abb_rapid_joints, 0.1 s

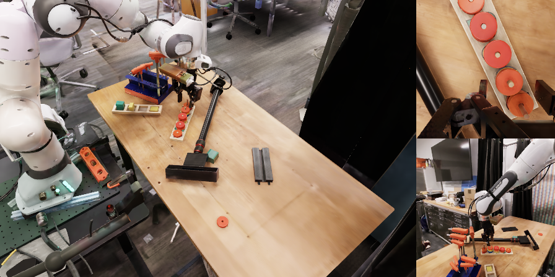R joints -9 19 11 -117 -8 125 -10, 541 9 78, -20 -8 -98, -32 95 -1, 53. Camera 82 -814 862, 39 56 -73, 82 -57 0
MoveAbsJ [-8.5,19.3,11.2,-117.4,-8.3,125.0,-10.3], vmax, fine, tool0;
g_MoveTo 52.8;

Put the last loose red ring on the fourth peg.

MoveAbsJ [-12.2,14.1,10.2,-120.0,-7.5,122.9,-15.5], vmax, fine, tool0;
g_MoveTo 52.1;
